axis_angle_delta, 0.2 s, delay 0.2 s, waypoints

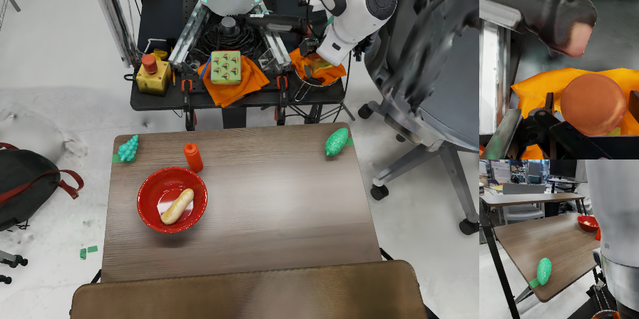R 180 250 45, -46 -13 -88, -25 97 -1, 77. Camera 915 12 816, -45 1 -89, 1 100 1

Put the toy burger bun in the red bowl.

position: -0.2 0.0 -0.4; rotation: 0.58 -0.78 0.24 1.3; gripper: 7.3
